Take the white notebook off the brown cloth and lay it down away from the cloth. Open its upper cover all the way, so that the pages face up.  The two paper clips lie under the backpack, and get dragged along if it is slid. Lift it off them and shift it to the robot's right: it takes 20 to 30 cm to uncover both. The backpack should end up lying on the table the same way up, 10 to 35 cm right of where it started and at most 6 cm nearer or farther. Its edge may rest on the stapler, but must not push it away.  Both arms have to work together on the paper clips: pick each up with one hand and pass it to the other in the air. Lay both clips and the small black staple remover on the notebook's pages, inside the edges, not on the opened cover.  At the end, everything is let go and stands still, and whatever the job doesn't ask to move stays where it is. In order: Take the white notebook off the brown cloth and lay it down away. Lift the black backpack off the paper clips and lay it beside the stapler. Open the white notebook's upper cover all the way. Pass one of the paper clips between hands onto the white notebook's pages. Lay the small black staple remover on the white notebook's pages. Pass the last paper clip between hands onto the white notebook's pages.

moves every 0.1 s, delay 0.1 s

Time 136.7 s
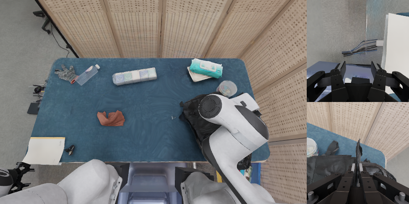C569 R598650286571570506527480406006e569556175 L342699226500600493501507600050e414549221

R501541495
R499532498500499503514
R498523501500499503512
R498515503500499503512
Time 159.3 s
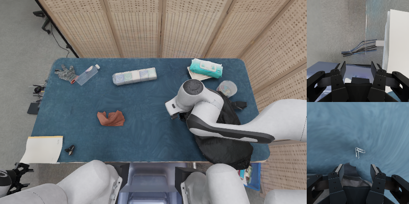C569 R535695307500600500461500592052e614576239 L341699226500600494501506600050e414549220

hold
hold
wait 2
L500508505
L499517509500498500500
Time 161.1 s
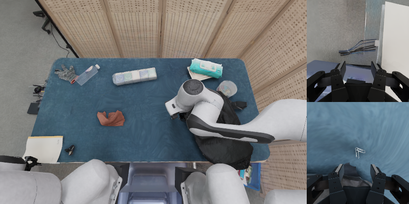C569 R535695307500600500461500592052e614576239 L341710233502600492498508600050e403554239

L494506497
L494504495
L494502495
L494502495
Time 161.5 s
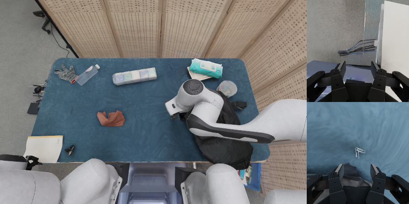C569 R535695307500600500461500592052e614576239 L341711233502600493498507600050e402555240

L494502495
L494502495
L494502495
L494502495
L494502495
L494502495
L494502495
L494502495
L494502495
L494502495
L496502495
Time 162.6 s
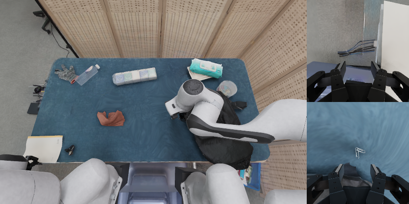C569 R535695307500600500461500592052e614576239 L341711233501600493498507600050e401555240

L496501495
L496501495
L496501495
L496501495
L497501495
L497501495
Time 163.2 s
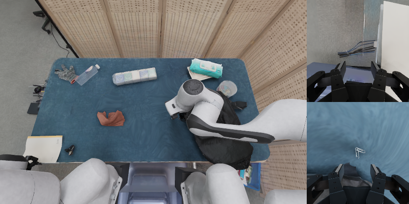C569 R535695307500600500461500592052e614576239 L341711233500600493499507600050e401555240

L498501495
L498501496
L498501496
L498501496
L498501496
L498501496
L498501496
L498501496
L498501497
L498501499
L498497503
L498493507
L498490511
L498486515
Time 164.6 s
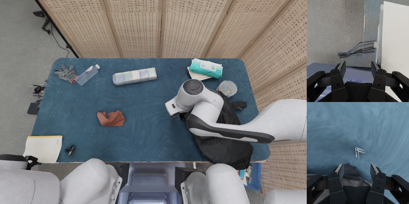C569 R536695307500600500461500592052e614576239 L340711233500600493499507600050e402555240

L501484518
L503482519
L506475524502499498500
L507469529503499497500
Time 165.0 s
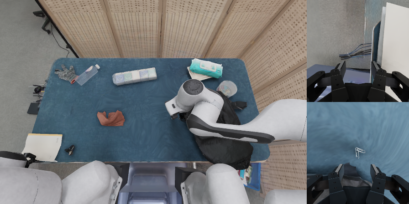C569 R536695307500600500461500592052e614576239 L337708237498599489500511599050e404554241

L509463534504499497500
L510460537505499497500
L512460538505499498500
L513462537505498498500
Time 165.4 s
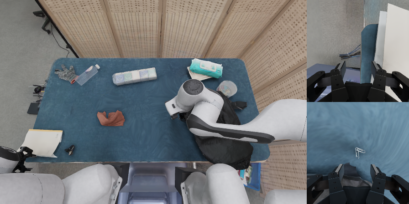C569 R536695307500600500461500592052e614576239 L336700245498599489500511599050e409551236

L514464536505498498500
L513465535504499497500
L513467535503499497500
L512469536502499498500
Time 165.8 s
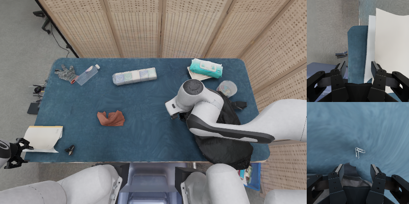C569 R536695307500600500461500592052e614576239 L336693254498600491499509600050e413549230

L511469538
L511469539
L511469542
L510468544
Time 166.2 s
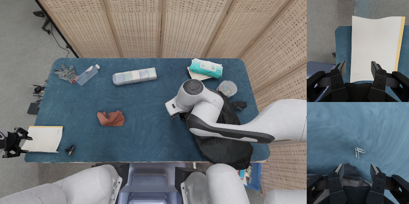C569 R536695307500600500461500592052e614576239 L337687266498600492499508600050e416548228

L510471546
L509475548501499498500
L509481549501498497500
L507488549500498497500
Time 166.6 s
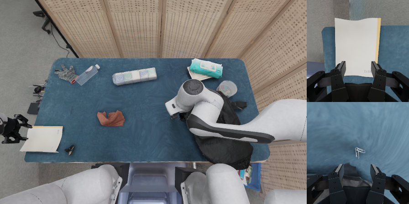C569 R536695307500600500461500592052e614576239 L338680281498600493500507600050e417549231

L504496549499498498500
L502502549498498498500
L501509548497498498500
L500512547497497498500
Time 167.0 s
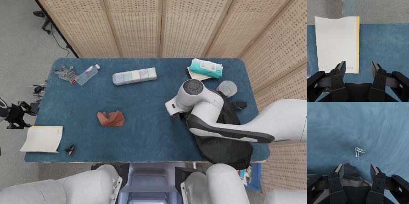C569 R536695307500600500461500592052e614576239 L339679297499600495501505600050e416550239

L499507542497498499500
L498500537498498499500
L498478525498498499500
L499458514499497498500
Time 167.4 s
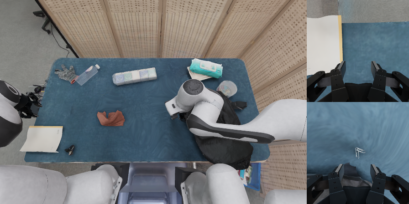C569 R536695307500600500461500592052e614576239 L339684311499600493501507600050e415554252

L500451505500497498500
L501450498500497499500
L504461492
L505471488
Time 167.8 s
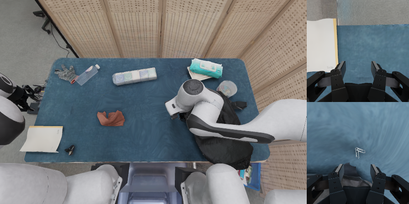C569 R536695307500600500461500592052e614576239 L338676317500600493501507600050e415554253

L506479487
L505483486
L505484486
L505484486
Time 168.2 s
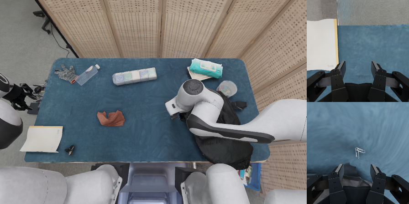C569 R536695307500600500461500592052e614576239 L338674316500600493500507600050e416553250

L505484489
L505486493
L505491496
L504496498
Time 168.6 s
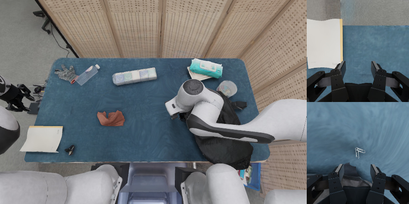C569 R536695307500600500461500592052e614576239 L338670314500600492499508600050e416552248

L503500499
L500502500
L498503502
L497502502
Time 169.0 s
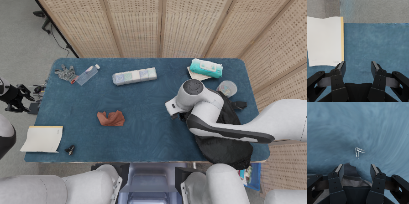C569 R536695307500600500461500592052e614576239 L340669313501600493499507600050e417551245

L497502503
L497502502
L496502502
L496502502
L496502502
L497502502
L497502502
L498502501
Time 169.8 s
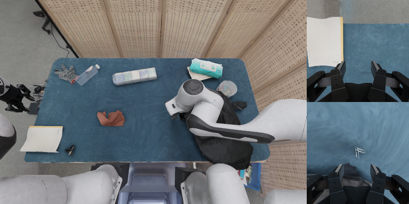C569 R536695307500600500461500592052e614576239 L340669313500600493499507600050e417552246

L498501501
L498500501
L498499501
L499499501
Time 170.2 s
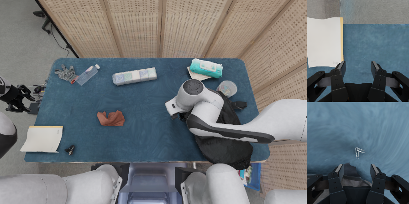C569 R536695307500600500461500592052e614576239 L339670313500600492499508600050e417552246

hold
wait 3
L492507490
L483515481501500499500
L475521472
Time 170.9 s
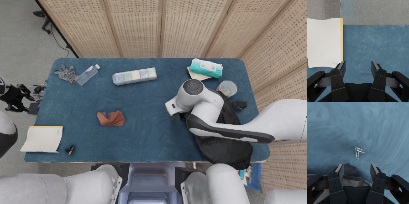C569 R536695307500600500461500592052e614576239 L338670313499600492498508600050e416552247

L471526467503502499500
L471528466504502499500
L474529467504502499500
L475528469504502499500
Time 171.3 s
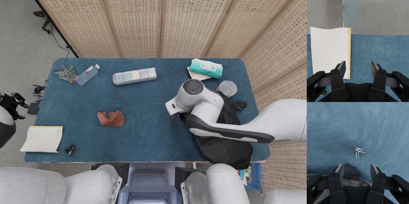C569 R536695307500600500461500592052e614576239 L329677304499600492498508600050e413554250

L476528470504502499500
L476527470504502499500
L475528470504502499500
L474527470504502499500
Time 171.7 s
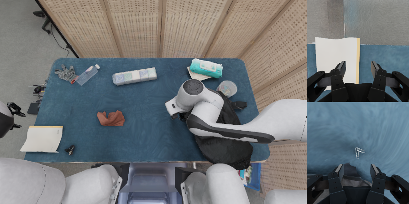C569 R536695307500600500461500592052e614576239 L319685293500600494499506600050e408557253

L473527471504502499500
L472526472504502499500
L471526474504503500500
L470526475504503500500
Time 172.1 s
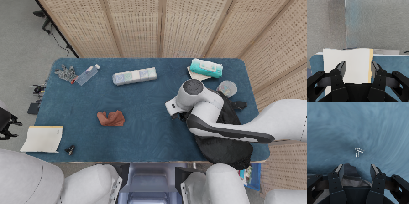C569 R536695307500600500461500592052e614576239 L313692284500600496500504600050e403560256

L474528479504502500500
L478528484504502500500
L483526489504502500500
L489524496503502501500
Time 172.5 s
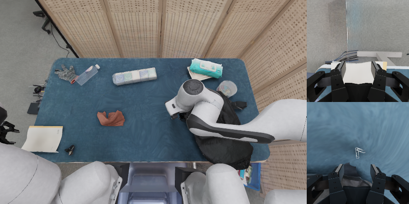C569 R536695307500600500461500592052e614576239 L306700276501600497501503600050e396565258

L494520501503501501500
L497517505503501501500
L498513506503501501500
L498511505503501501500
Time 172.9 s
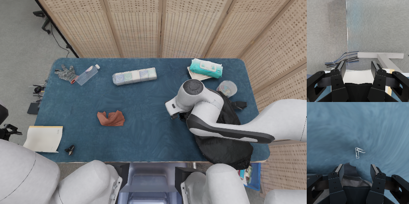C569 R536695307500600500461500592052e614576239 L305706274501600497501503600050e392568260

L497507503503501501500
L497506502503501501500
L497507502503501501500
L497508503503502501500
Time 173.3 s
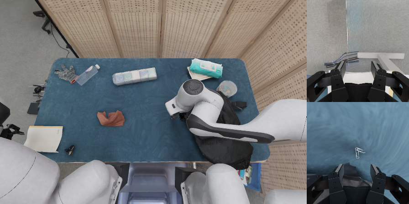C569 R536695307500600500461500592052e614576239 L305709274501600497501503600050e391570261

L497507503503502501500
L497505503503501500500
L497502503503501501500
L496500503503501501500
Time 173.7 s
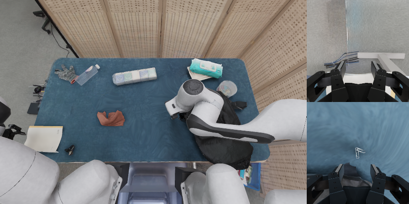C569 R536695307500600500461500592052e614576239 L305711274501600497501503600050e390571262

L497499503503501501500
L497499503503501501500
L498499502
hold
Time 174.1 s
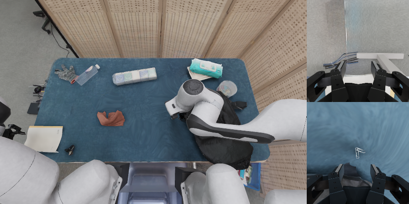C569 R536695307500600500461500592052e614576239 L305711275500600498502502600050e390571262

hold
hold
hold
hold
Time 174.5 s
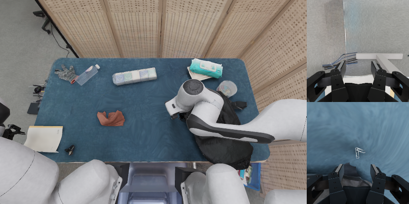C569 R536695307500600500461500592052e614576239 L304711275500600499502501600050e390571262

L504499501
L508498502
L513498502
L518498501
L523498500
L526497499
L528495500
